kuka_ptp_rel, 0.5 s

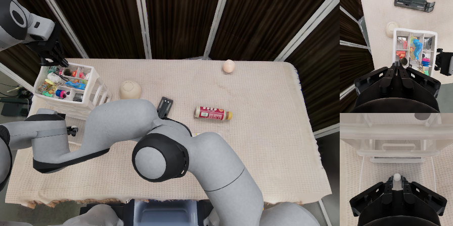R joints 33 75 58 -67 -83 106 63, 384 418 38, 34 -8 -94, -21 -98 0, 22. L joints 3 13 13 -108 -12 118 77, 588 379 255, 1 -13 -99, -98 19 -3, 1. Camera 141 -28 843, 37 -1 -93, -2 -100 0

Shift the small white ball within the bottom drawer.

R: PTP_REL {A1 0.07, A2 0.11, A3 0.12, A4 0.42, A5 0.32, A6 -0.22, A7 -0.38}
R: GRIP(37.7)
L: GRIP(0.0)
